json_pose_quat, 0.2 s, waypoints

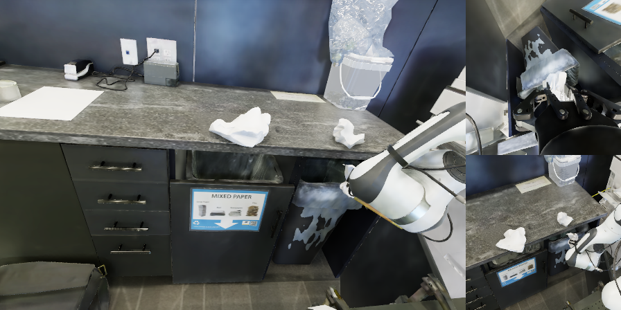R 552 -127 -108, 66 -8 -74, 45 84 31, 39. Camera 11 394 344, 83 -14 -54, -9 -99 12
{"arm": {"position": [0.552, -0.127, -0.108], "rotation": [0.352, 0.277, 0.892, 0.063], "gripper": 0.039}}

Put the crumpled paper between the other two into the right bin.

{"arm": {"position": [0.603, -0.145, -0.130], "rotation": [0.408, 0.301, 0.858, 0.087], "gripper": 0.001}}
